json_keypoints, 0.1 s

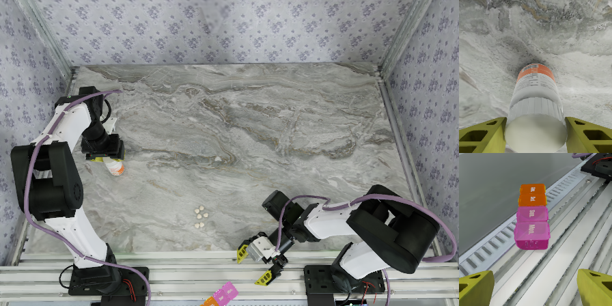R 18 -60 45, -57 71 -41, 79 62 -1, 62. L 330 339 80, 0 0 -100, 2 -100 0, 40. Camera -164 -15 963, 50 0 -87, -1 -100 -1
{"right": {"points": [86.1, -145.9, 95.1, -14.0, -85.7, 45.8, 50.2, -35.1, 45.0]}, "left": {"points": [330.6, 339.2, 200.4, 330.9, 309.6, 80.3, 329.5, 369.2, 80.5]}}

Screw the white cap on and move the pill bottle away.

{"right": {"points": [86.1, -145.9, 95.1, -14.3, -85.9, 45.8, 50.4, -34.9, 45.0]}, "left": {"points": [329.5, 338.6, 200.4, 328.3, 328.4, 80.4, 328.0, 348.4, 80.4]}}
